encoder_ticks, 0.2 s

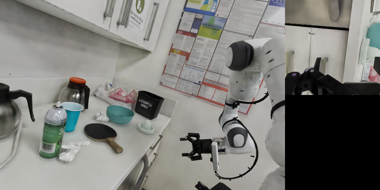R joints -23 40 -33 -131 93 97 -78, 417 -248 5, 72 53 -44, 34 28 90, 88. Camera 42 511 407, 70 -68 -22, -62 -73 28
1789,2501,1673,555,3105,3148,1166,88

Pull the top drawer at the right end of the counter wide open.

1727,2595,1711,657,3148,3093,1172,88
